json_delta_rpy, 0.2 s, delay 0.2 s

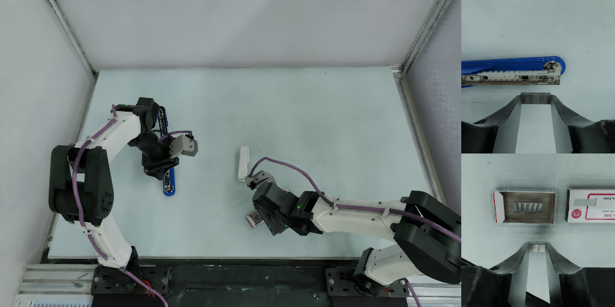R 159 -73 35, 40 28 -87, 59 -81 1, 20. L 301 248 72, -4 -32 -95, -98 -15 10, 34. Camera -170 3 961, 51 4 -86, 2 -100 -4

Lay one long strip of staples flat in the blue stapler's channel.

{"right": {"position": {"x": 0.2, "y": 0.3, "z": -1.6}, "rotation": {"roll": 0.0, "pitch": -0.2, "yaw": -0.1}, "grip": 0.20}, "left": {"grip": 0.34}}
